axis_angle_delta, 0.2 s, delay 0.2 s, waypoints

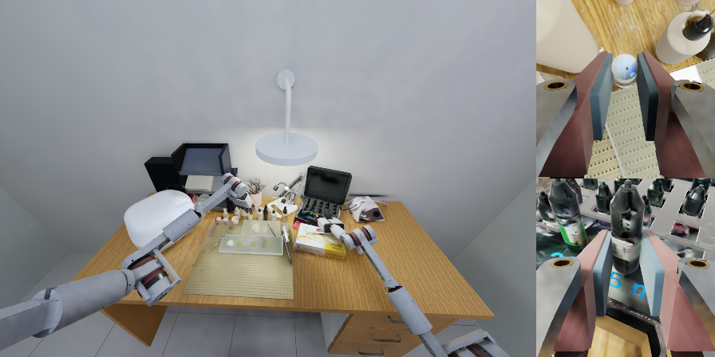R 759 -258 56, 87 2 -50, 3 -100 1, 17. L 782 98 66, 39 -16 -91, -39 -92 -1, 15. Base. Camera 110 0 734, 82 0 -57, -1 -100 -1

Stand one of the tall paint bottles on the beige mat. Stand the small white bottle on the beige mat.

right position: -1.0 0.5 4.0; rotation: -0.32 0.76 0.57 0.4; gripper: 1.1
left position: -1.9 0.2 4.2; rotation: 0.00 -0.04 -1.00 8.7; gripper: 0.9
base: -0.1 0.0 0.0
